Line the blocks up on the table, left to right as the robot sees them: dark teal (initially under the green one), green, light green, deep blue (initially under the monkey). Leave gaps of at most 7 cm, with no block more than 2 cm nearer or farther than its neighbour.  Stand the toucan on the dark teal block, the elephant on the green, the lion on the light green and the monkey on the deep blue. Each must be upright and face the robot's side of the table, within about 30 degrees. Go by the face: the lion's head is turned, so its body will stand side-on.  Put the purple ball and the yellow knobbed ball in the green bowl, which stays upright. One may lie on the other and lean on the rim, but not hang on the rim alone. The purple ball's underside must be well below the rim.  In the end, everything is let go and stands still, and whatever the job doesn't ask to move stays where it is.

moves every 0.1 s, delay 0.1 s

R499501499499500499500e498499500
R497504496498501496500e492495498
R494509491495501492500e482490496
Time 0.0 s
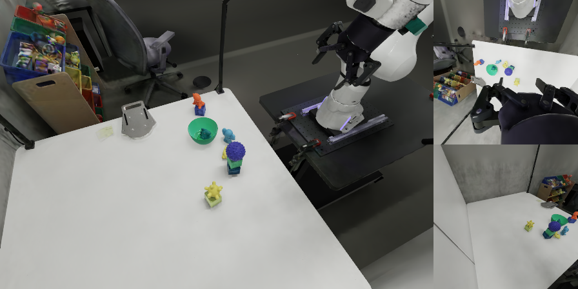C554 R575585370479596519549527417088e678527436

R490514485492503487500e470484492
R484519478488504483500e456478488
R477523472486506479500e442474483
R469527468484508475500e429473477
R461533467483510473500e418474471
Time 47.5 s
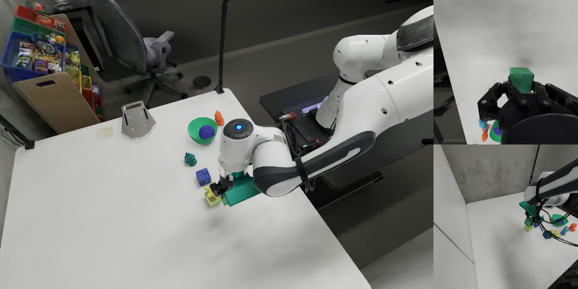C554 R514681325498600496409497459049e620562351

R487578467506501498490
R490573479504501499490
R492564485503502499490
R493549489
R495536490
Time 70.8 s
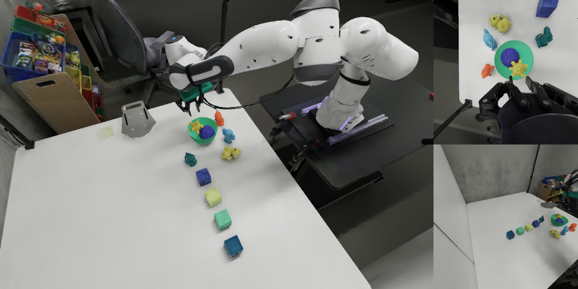C554 R479681433512599494414508450042e571570388

R564526540506529507523
R562527538506529507515
R550524531505525506506
R538521525504522506500
R522516516503516505500
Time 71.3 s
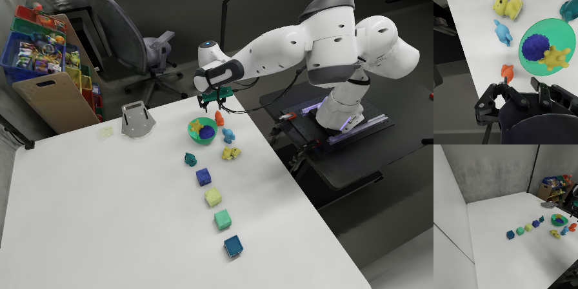C554 R501693448504600499403504478066e576567381

R510513509502511504500
R499506504501507503500
R493501502500505503500
R490498502500504502500
R490497502500504502500
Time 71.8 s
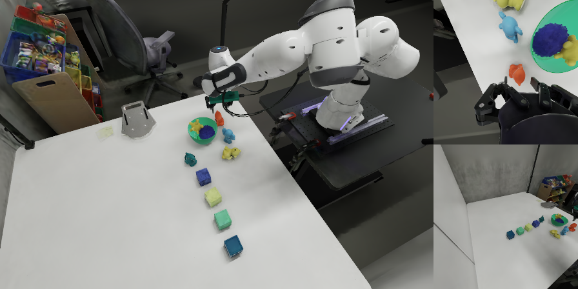C554 R508698450502600500401502486066e576567380

R490497502500504502500
R490497502500504502500
R490497502500503502500
R491497502
R493498502
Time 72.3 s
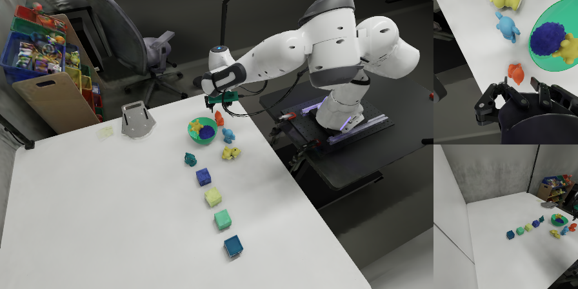C554 R507698450501600500401501489066e576567380

R496499502
R498500502
hold
hold
hold
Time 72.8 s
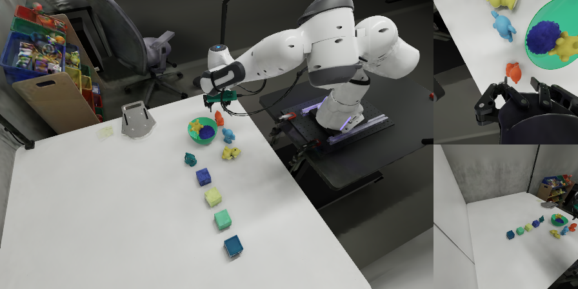C554 R505697451500600500400500490066e576567381

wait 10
R501512500
R501523501
R500532501
R499536504
R497532507
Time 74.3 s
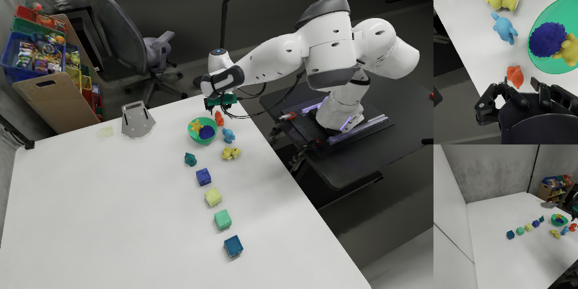C554 R506703449501600498400501491066e575570381

R496526509502498502500
R494516508502498502500
R494508507502498502500
R494503505
R494500505
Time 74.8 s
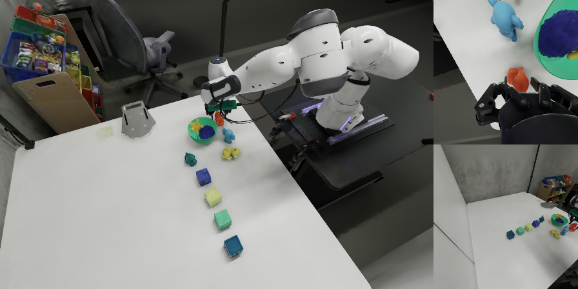C554 R507711450502600499400502490066e572576381

R495498505501499502460
R496497505501499502460
R498497504501499502460
R498498503500499502460
R499498502500499501460
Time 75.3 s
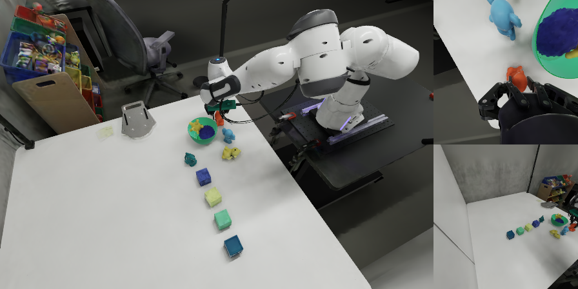C554 R506710450501600500400501490041e572576381

R499498502500499501464
R499487502500499501465
R499476502500499501465
R499454500500499501465
R501435496
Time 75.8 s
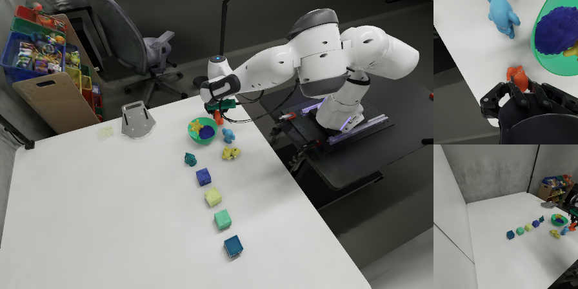C554 R505708452500600501401500490035e573575381

R505417484
R508407474497499499490
R508409457496499498490
R508415444496498498490
R506433429497497497490
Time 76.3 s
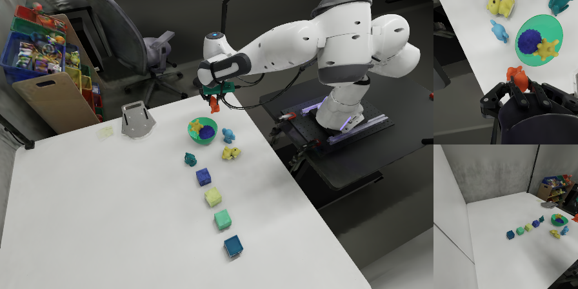C554 R500680448497600503401498485035e582562377

R504448419498495497490
R502469413498494497490
R500483412499493496490
R496495413500493496490
R492502415501493496490
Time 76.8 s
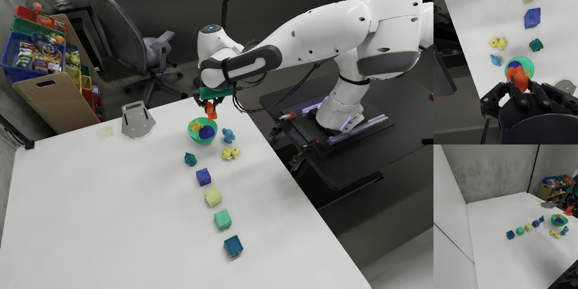C554 R496665416497600499403497474035e597552369

R489510416501493497490
R487516418502493497490
R486525422503493497490
R485532424504493497490
R485543432504494497490
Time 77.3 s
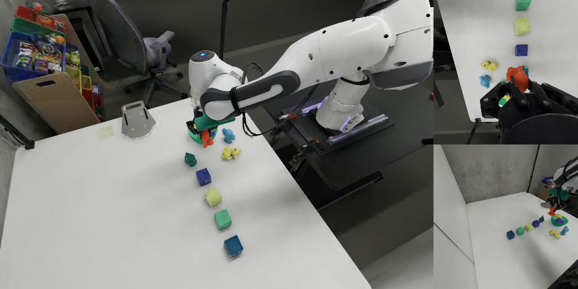C554 R492669382498600496407497462035e601556364

R485552439504495498490
R486557457503497498490
R486558472
R488547487
R489536495
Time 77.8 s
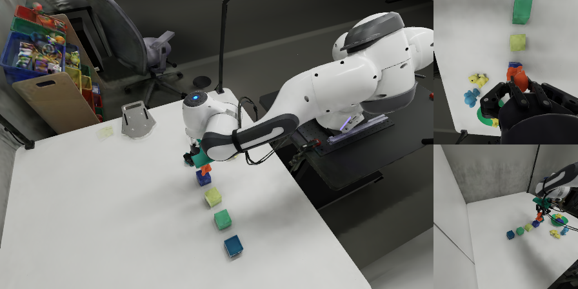C554 R489687362501600499411500455035e597569358

R491520498
R493509497
R495502496
R496500496
R498500497
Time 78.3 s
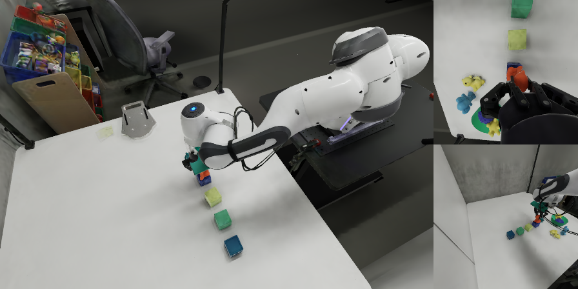C554 R487694362501600500411501455035e594575358

hold
hold
R501502502
R500501502
hold
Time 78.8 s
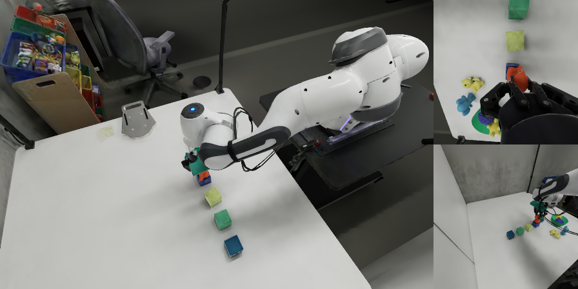C554 R487694361501600499410500457035e594576358

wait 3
R503501499500500501490
R506502499500501503490
R506505499
R508508500
R508506500
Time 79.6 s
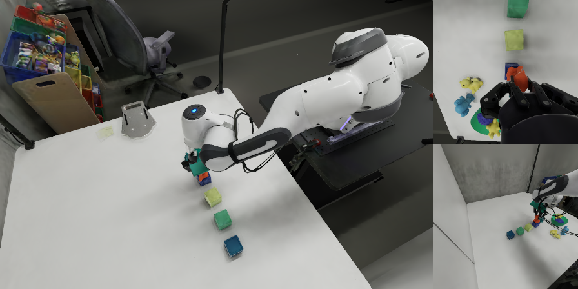C554 R486695360499600500410499457035e594576358

R507503501
R506501502
R505499501
R505499501499501500525
R505498501499500500525
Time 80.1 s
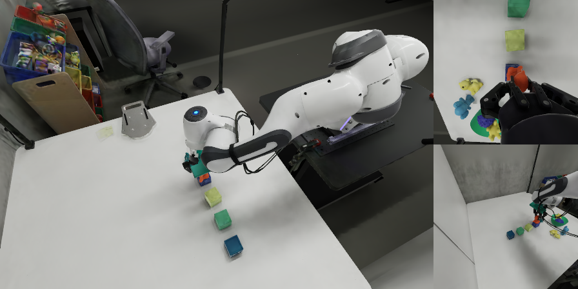C554 R487697360498600500410498457035e594576357

R505498501499500500525
R504497501500499500517
R502496501500499500508
R501496500
R500497500
